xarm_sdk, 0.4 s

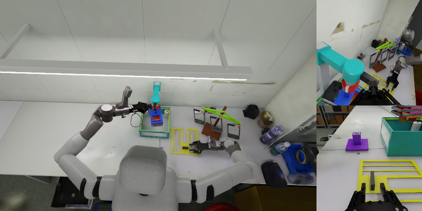R 340 -286 41, 4 94 -34, 100 -5 0, 33. L 467 9 369, 36 -90 -24, -86 -42 29, 0. Camera -126 -46 1235, 57 1 -82, 3 -100 1
right.set_servo_cartesian([340.3, -286.2, 41.1, 179.7, -70.2, 87.7])
right.set_gripper_position(396)
left.set_servo_cartesian([466.9, 8.7, 368.5, 129.3, -68.0, -15.2])
left.set_gripper_position(0)

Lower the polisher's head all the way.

right.set_servo_cartesian([340.5, -286.1, 41.1, 180.0, -70.2, 87.3])
right.set_gripper_position(384)
left.set_servo_cartesian([467.9, -6.5, 385.5, 151.1, -73.6, -37.9])
